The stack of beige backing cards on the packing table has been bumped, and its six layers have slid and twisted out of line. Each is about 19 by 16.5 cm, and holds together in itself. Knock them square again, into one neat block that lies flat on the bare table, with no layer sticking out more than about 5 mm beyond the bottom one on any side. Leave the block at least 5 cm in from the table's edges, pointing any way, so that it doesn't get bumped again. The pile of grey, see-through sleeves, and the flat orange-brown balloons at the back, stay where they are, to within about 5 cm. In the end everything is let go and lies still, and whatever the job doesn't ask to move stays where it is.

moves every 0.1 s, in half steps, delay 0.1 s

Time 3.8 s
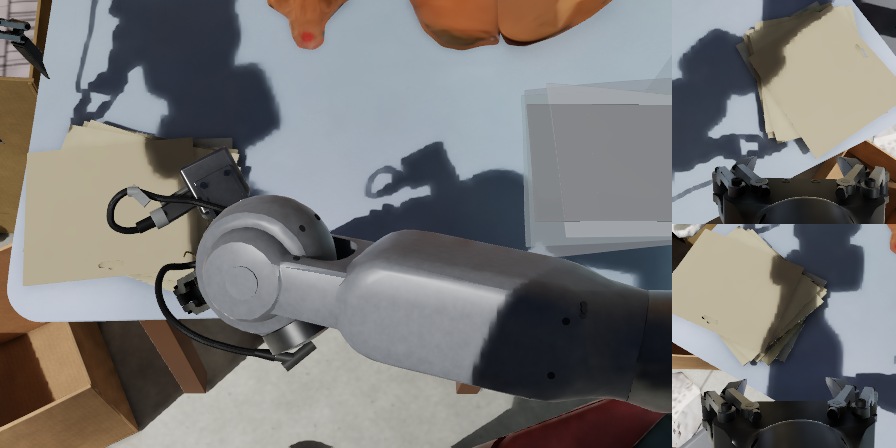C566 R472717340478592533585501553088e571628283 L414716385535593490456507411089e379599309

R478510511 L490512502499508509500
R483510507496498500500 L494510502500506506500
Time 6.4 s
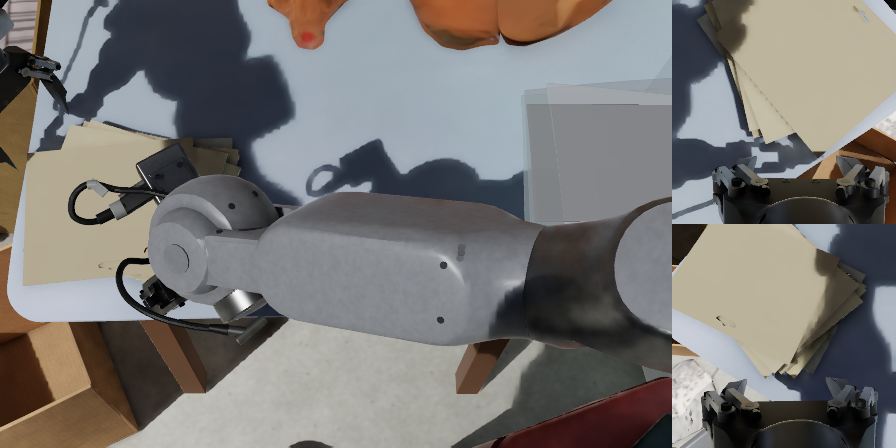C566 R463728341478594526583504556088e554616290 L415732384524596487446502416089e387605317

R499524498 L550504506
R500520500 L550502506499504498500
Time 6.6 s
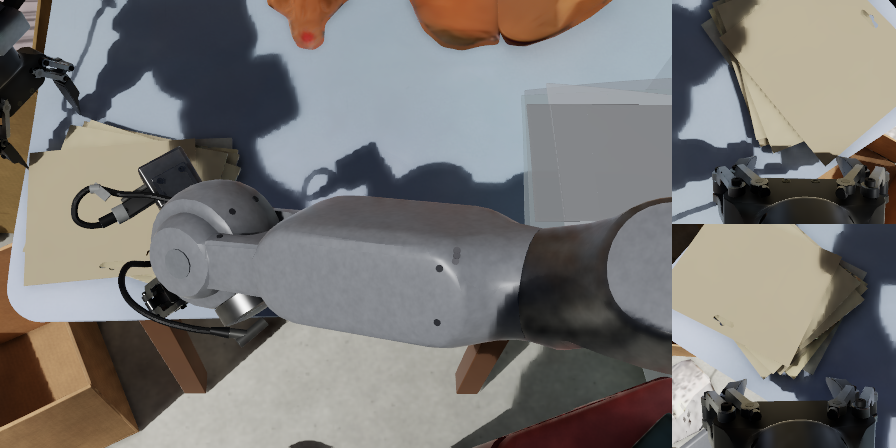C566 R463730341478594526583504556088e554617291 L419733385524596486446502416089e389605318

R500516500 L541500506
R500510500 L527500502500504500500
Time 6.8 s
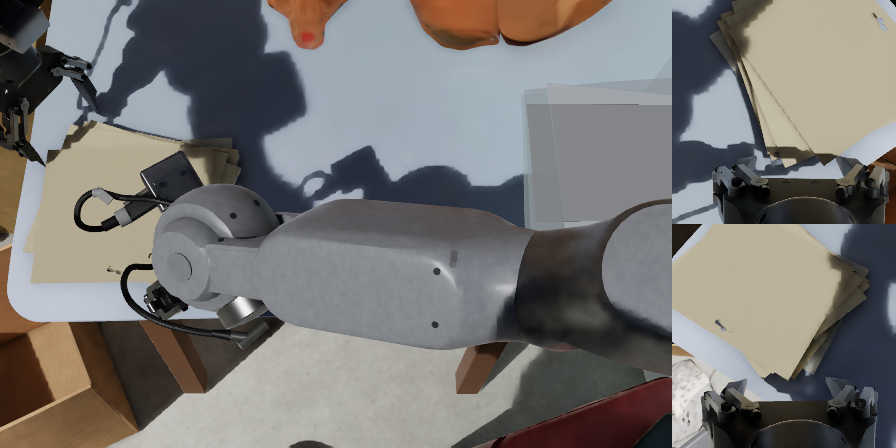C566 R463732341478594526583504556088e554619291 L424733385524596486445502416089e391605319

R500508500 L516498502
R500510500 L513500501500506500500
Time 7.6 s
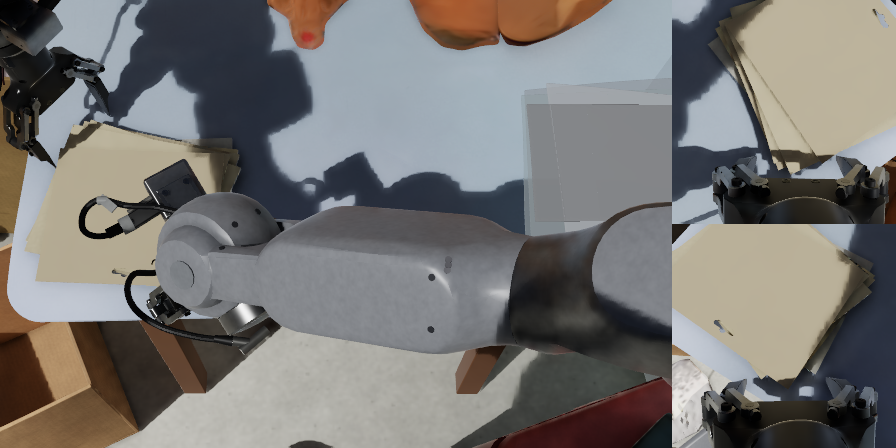C566 R463735341478594526583504556088e553621291 L426735386523596485442501419089e393607320

R500514500 L503512501
R500508500 L501506502
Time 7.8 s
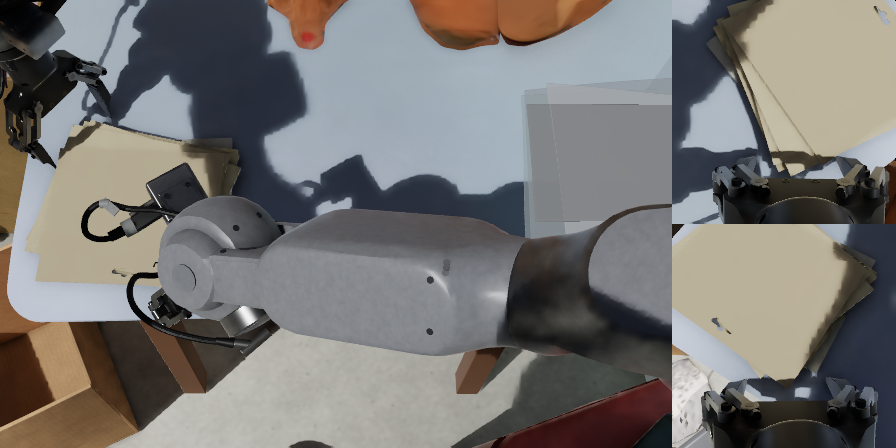C566 R463737342478594526583504556088e553622291 L426736386524596485442502419089e392608320

R501506497 L501504497
R500506496 L500504496
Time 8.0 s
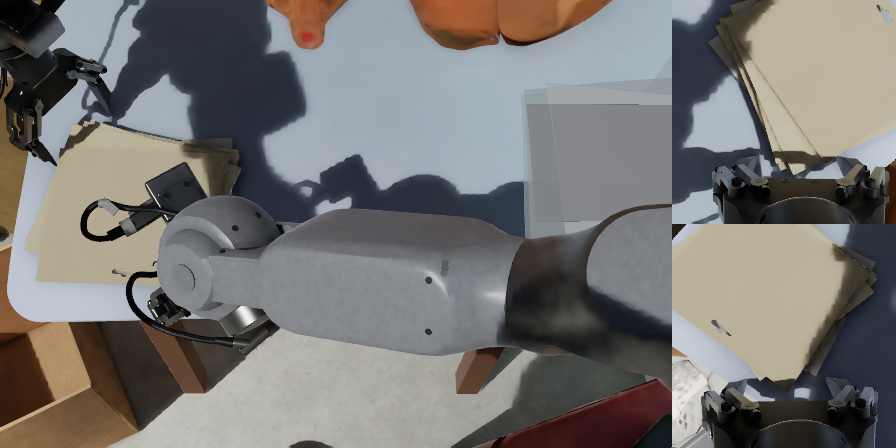C566 R463737342478594526583503556088e553622292 L426736386524596485442502419089e392608321

R500506496 L500504496
R500506496 L500504496
R500506496 L500504496
R500506496 L500504496
R503506497 L500504496
R503506497 L500504496
R500506496 L500504496
R500506496 L500504496
R502506495 L500504496
R502506495 L500504496
R500496500 L500496496498506501500
R498486507 L499488496498510501500
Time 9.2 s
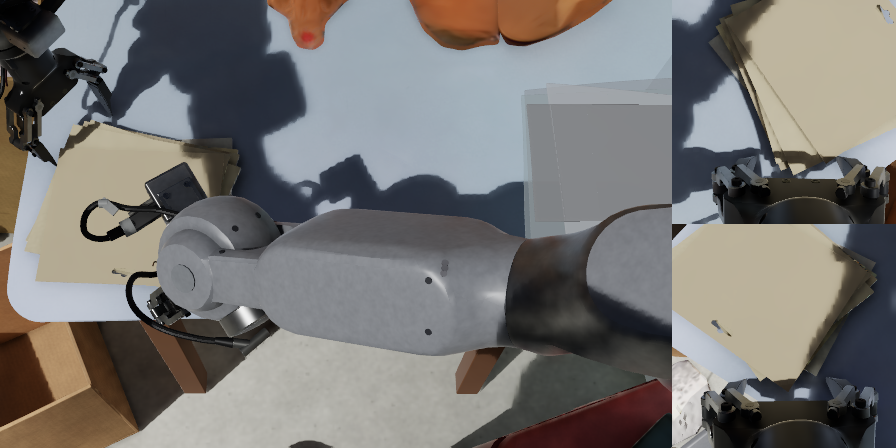C566 R463737342478594526583503556088e553622292 L426736386524596485441502419089e392608321

R495486519501500502500 L500490496500510500500
R492490533505500502500 L502492499502508499500
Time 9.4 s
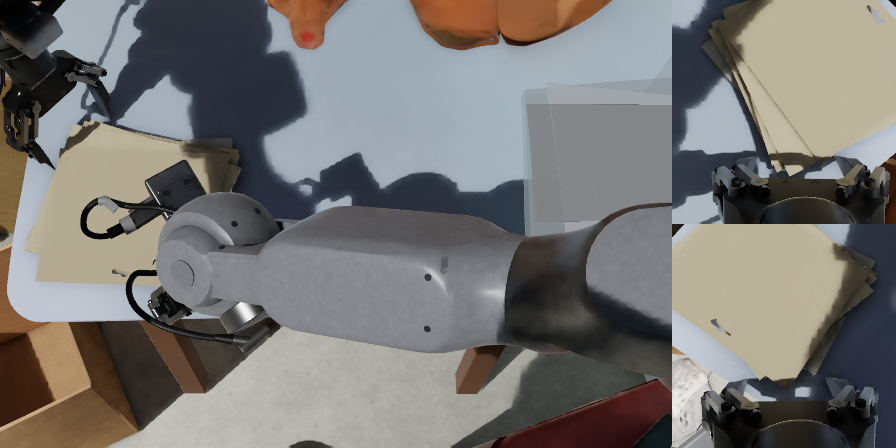C566 R463736342478594526583504556088e553622292 L426735385523596483439501421089e392608321

R496496534 L506494493
R498498527503496503500 L505496490
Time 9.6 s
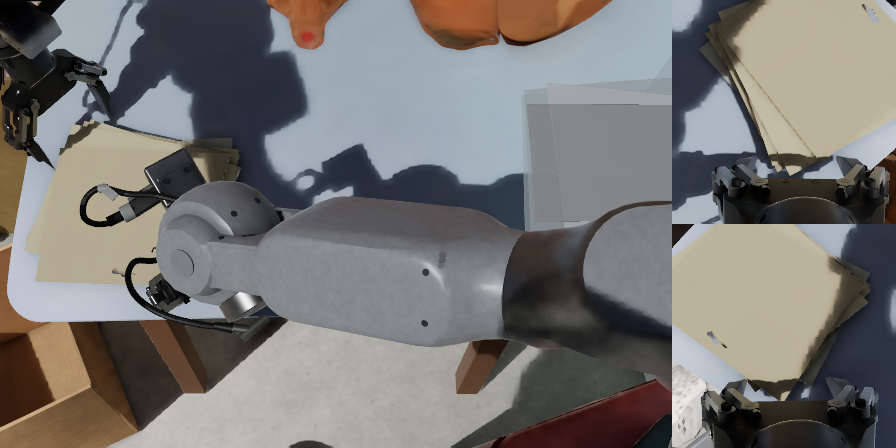C566 R463735346478594527583503556088e552622292 L426735385523596483437501423089e392608320

R503498525503486503500 L504496488500494500500
R512498519501476502500 L504498488500488500500
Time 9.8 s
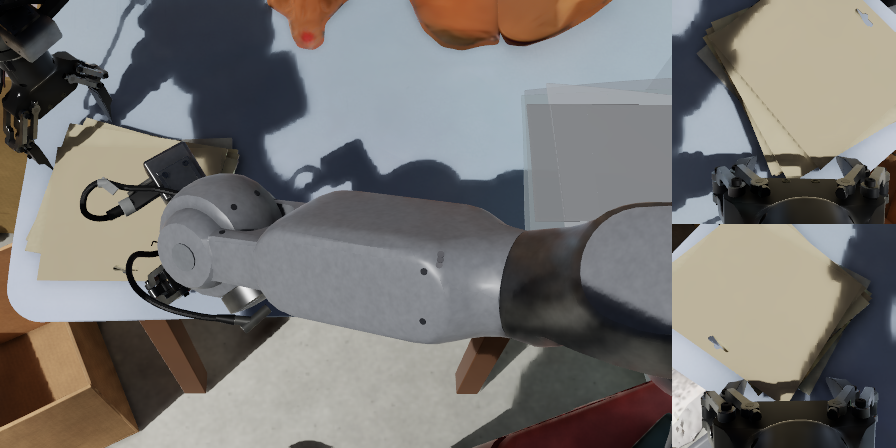C566 R462735348476593527581504559088e552623292 L426735384522596483437501422089e391607320

R517498517500472500490e503468497 L504496488499484498491
R520496518501474497490e495458498 L502496489499482498491e475498486
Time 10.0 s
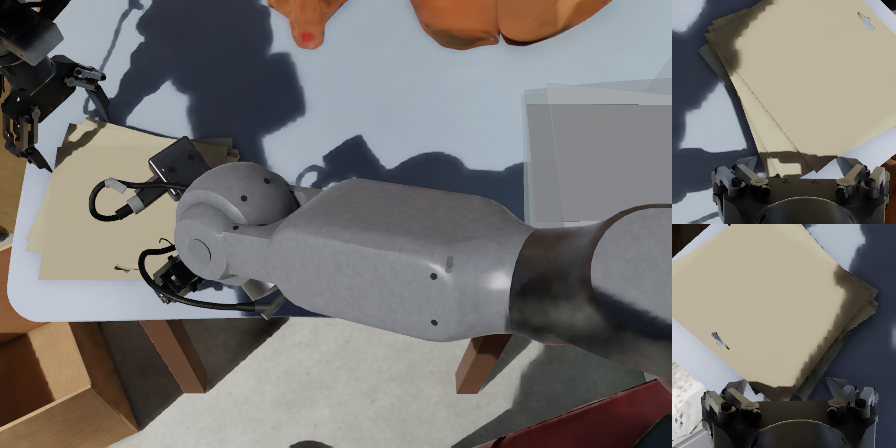C566 R462736349472593524574505567087e553622291 L426735383523596485441501419088e390606319

R517494517503482497493 L502496493500488500493
R514496509502480499490 L503494492501492497489
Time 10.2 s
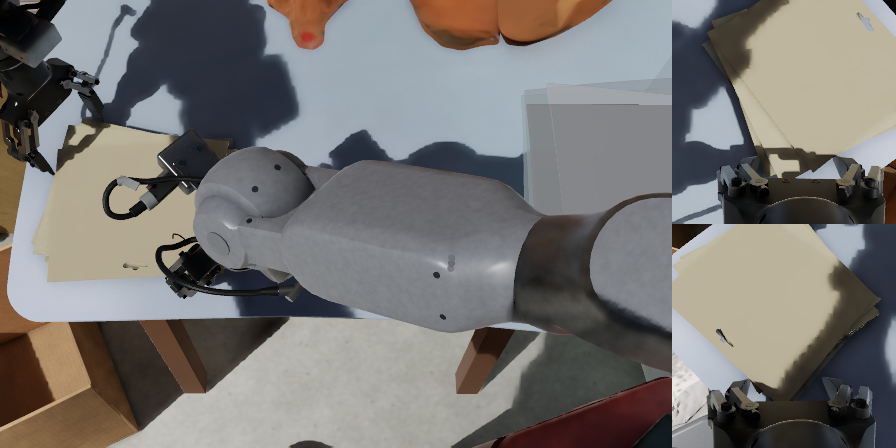C566 R463735350471593522568504573080e553618291 L425735382524596486447501416082e388606318

R516496507500472500491e495466498 L502494493501492497491
R516496509502482499493e487462499 L500496496500494500493
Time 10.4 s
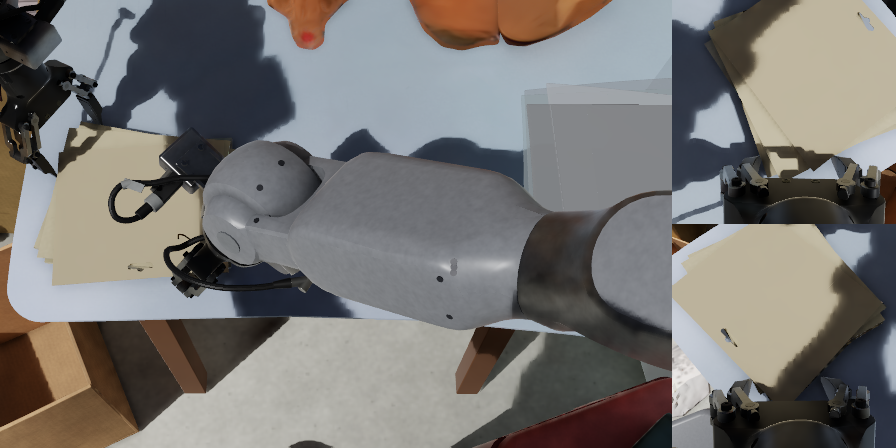C566 R463735350468593519561505579075e553616291 L425735382525596487449501414076e387606317

R513494512503488497490 L501496497500498500489
R510496503499484498491 L501496497499502498490
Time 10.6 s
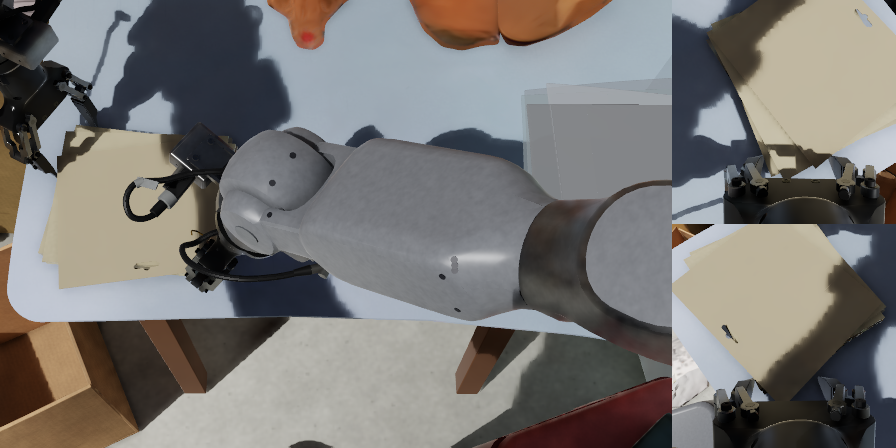C566 R464735351468593518557504582070e552613291 L425734381525596488451502413071e386606316

R508496503499490498494 L502496499499502498493
R506496509
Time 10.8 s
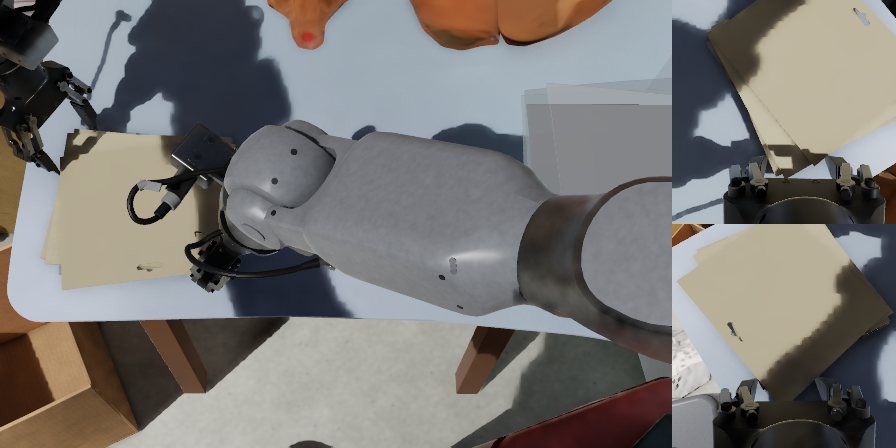C566 R465735350467593515552505585064e551612291 L425734381525596487450502413064e386605316

R501496504
R500496504
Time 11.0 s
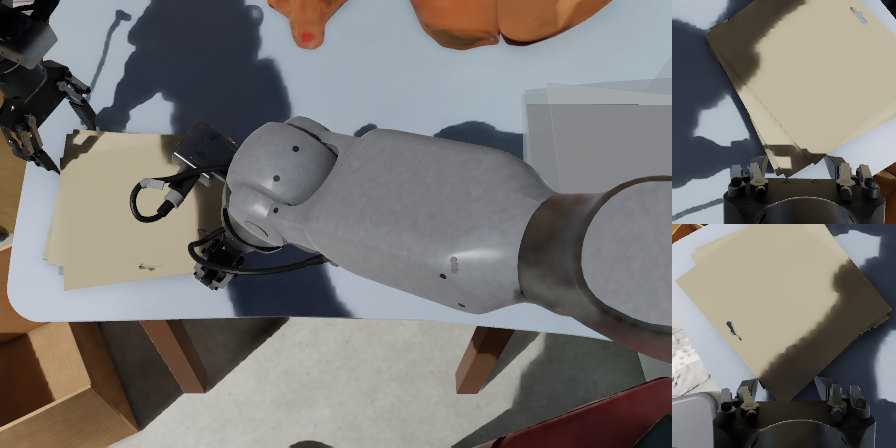C566 R465735350468593515552504585063e551612291 L425734381525596487450502413063e386605316

R499496503
R499496503
R499498503
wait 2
R500500500500498500490 L500500500500500500490
R502502499499496498490 L497502499500500500490
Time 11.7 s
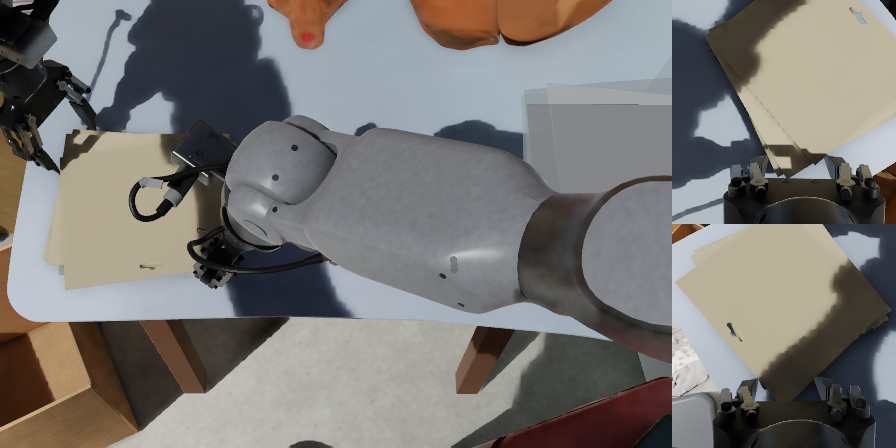C566 R465735351468593515552504586062e551612291 L425734381525596487450502413062e386605316

R504504499499496496482 L496502501500500500483
R503502497499498498486 L497504503500500500488
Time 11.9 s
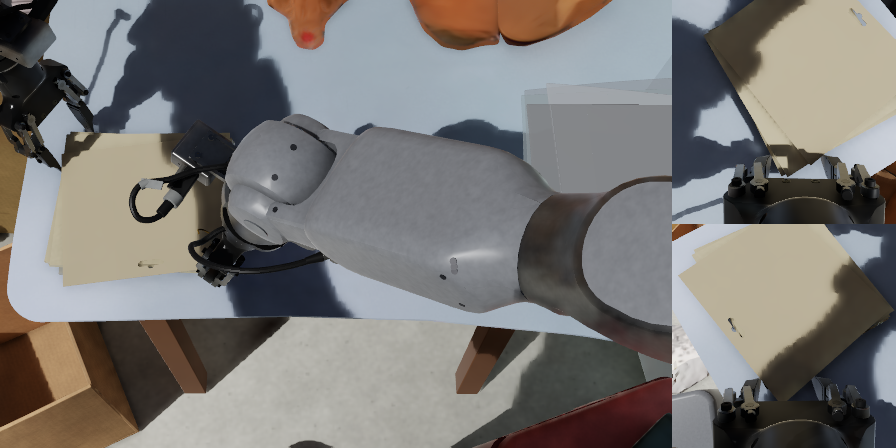C566 R466735350469594515550503586055e552612291 L425734382525596487450502413054e386606316

R504500500499500498489 L501504504500500500490
R509500501499500498494 L509504505500500500495
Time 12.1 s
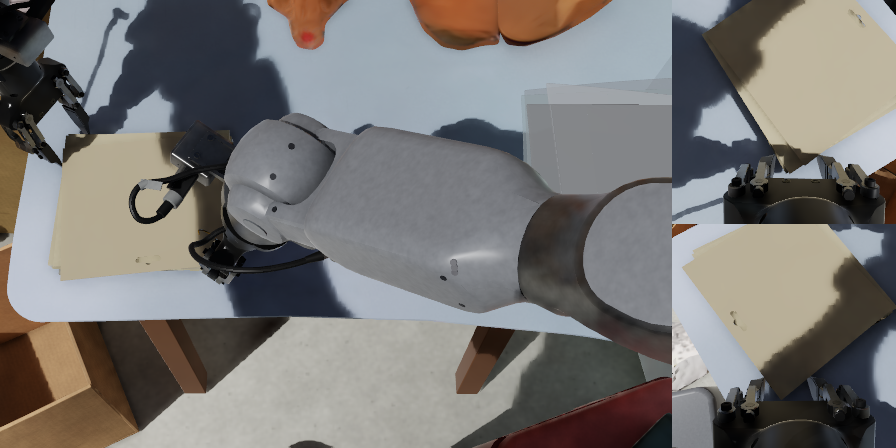C566 R466735350469594514550503586046e552613291 L424734382525596487450502413046e386606316

R516500507 L517502511
R522500513497500497500 L525502514
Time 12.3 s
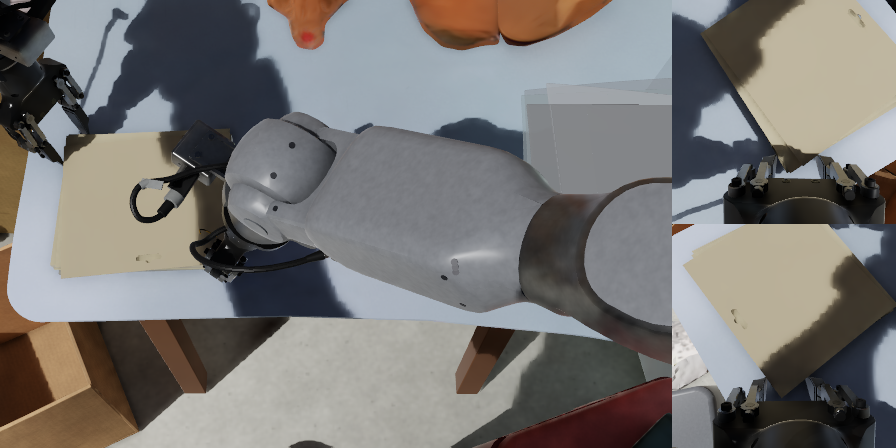C566 R467735350470594514550503587043e552612291 L424734383525596487451502413043e386606317

R534500521 L533502519
R537500524498500494500 L536502520
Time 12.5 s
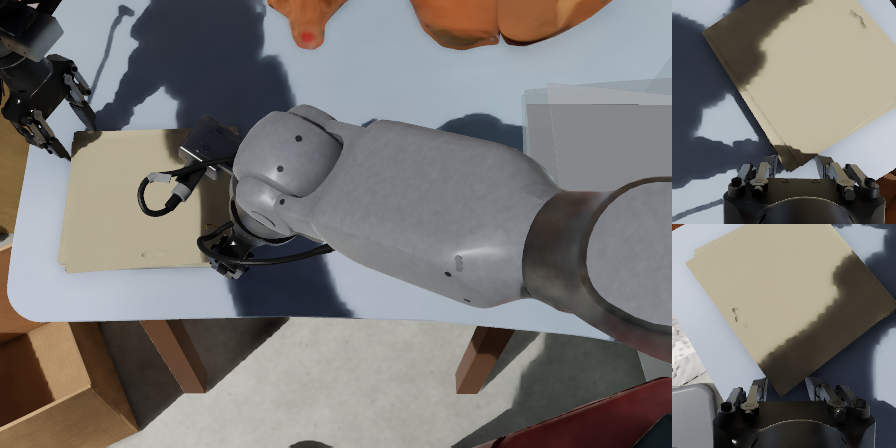C566 R469735351470595513550504587042e552612291 L427734384526596487450502413042e388607318

R526502516 L527500513
R521500515 L521502511
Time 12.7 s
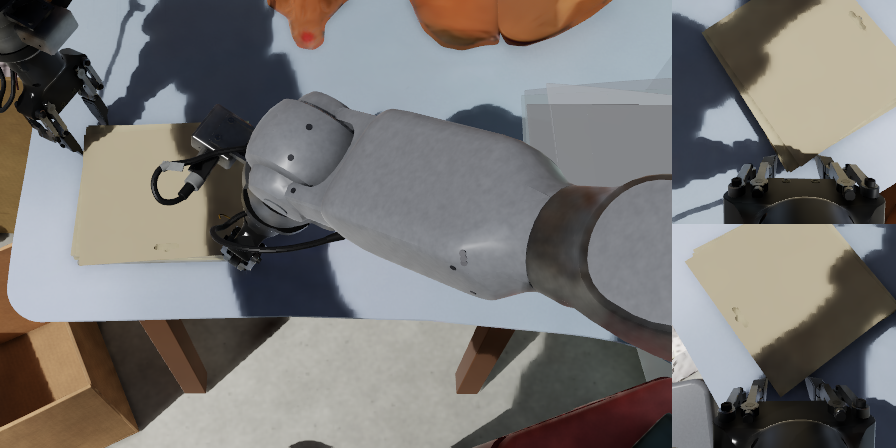C566 R472735354471595512550504586042e552612290 L430734386526596487450502413042e391607320

R519502510499500496500 L520502514
R519502510 L520502514
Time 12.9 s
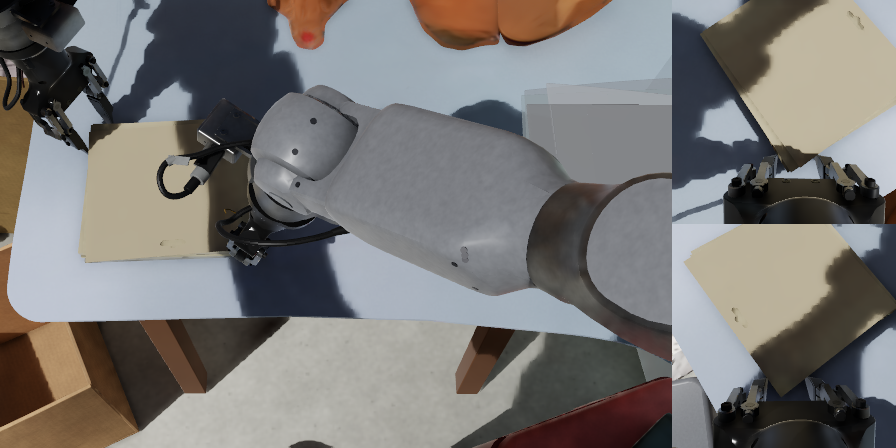C566 R474735355472595512550504586042e552611290 L431734387526596487450502413042e392608320

R514500509 L516500509
R514502508 L516500507
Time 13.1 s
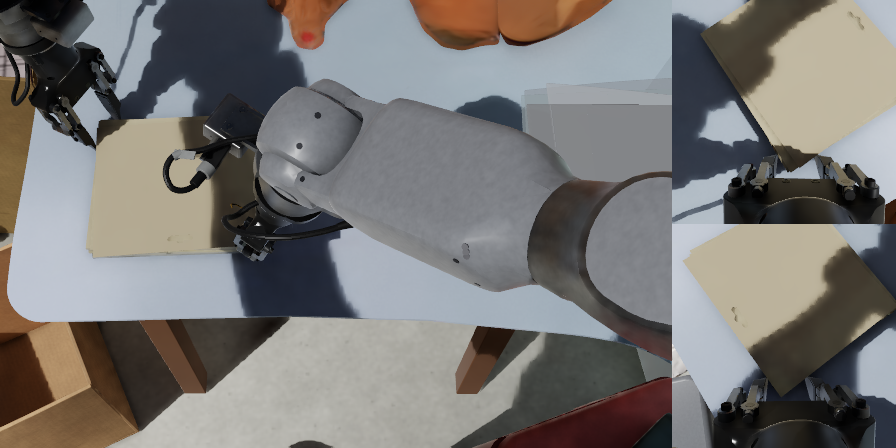C566 R475735356473596511551504586042e552611290 L433734388526596487450502413042e394608321

R510502503499500498490 L509500507501500502490
R505502496499500498490 L502500506500500500490
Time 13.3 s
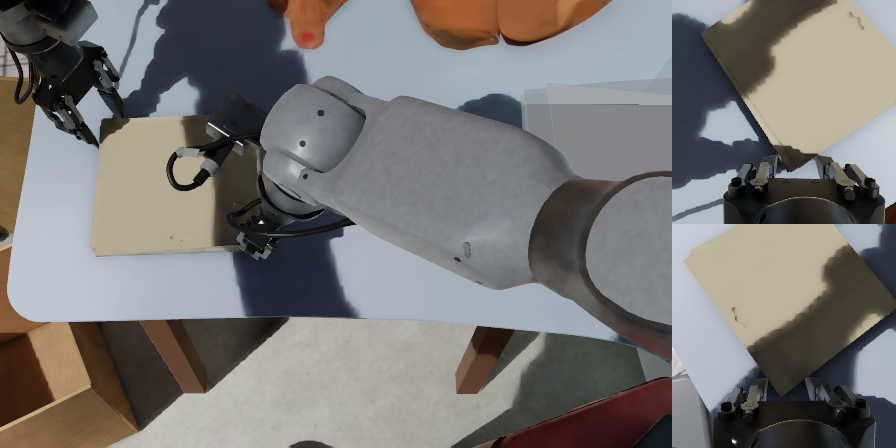C566 R476735356473596511550504586041e552611290 L434734388525596487450502413041e394608322

R502500495499500498481 L501502504500500500481
R500500496499500498486 L503502501500500500486
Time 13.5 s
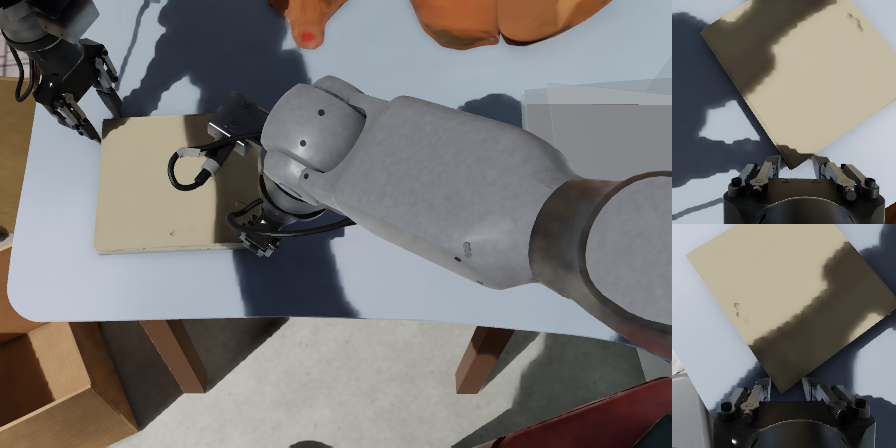C566 R477736356474596511551504586033e552611290 L434734389525596487450502413033e395608322

R499500498500500500490 L504502500500500500490
R497500499500498500494 L507502497500502500495
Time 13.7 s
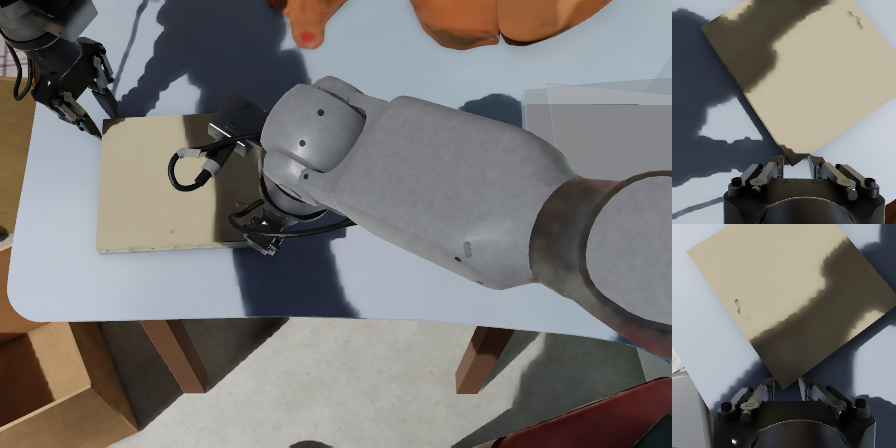C566 R477736356474596511551504586026e552611290 L433734389525596488451502413026e395608322

R497500499500498500495 L507502497500502500495
R496500500500498500495 L507502497500502500495
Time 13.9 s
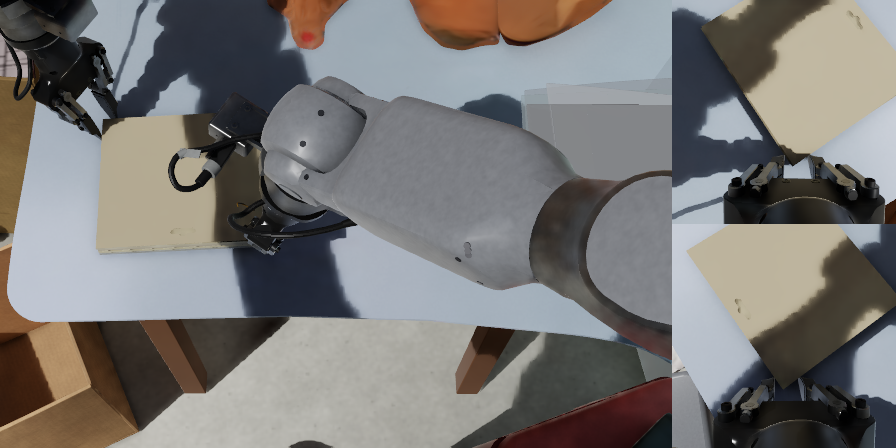C566 R477736356474596511551504586025e552611290 L433734389525596488451502413026e395608322

R496500500501500502506 L507502497499500498505
L506500498
